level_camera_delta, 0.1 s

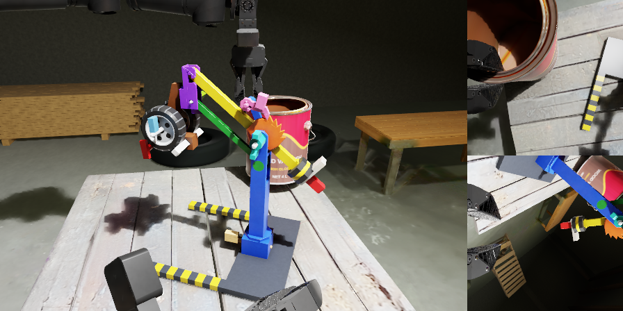R 88 334 325, 69 12 72, 56 -71 -42, 33. L 41 264 872, 3 100 -1, -100 3 5, 15. Camera 467, 0 41 91, 100 0 0

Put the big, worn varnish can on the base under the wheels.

R500500500500500500501 L502497499500500499485
